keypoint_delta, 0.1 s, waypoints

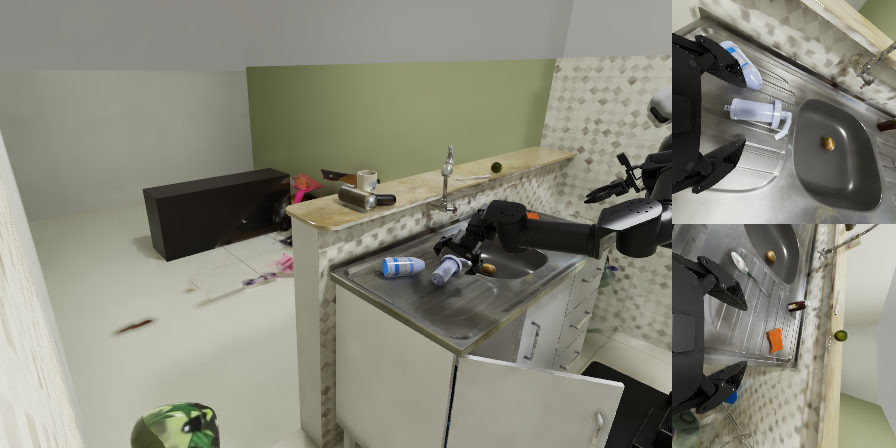R 1086 519 1640, -67 57 47, 57 0 82, 92. L 378 589 1154, -6 79 61, 80 40 -44, 92. Camera 1346, 0 36 93, 100 0 0

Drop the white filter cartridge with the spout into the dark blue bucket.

L500503504499501500499501499
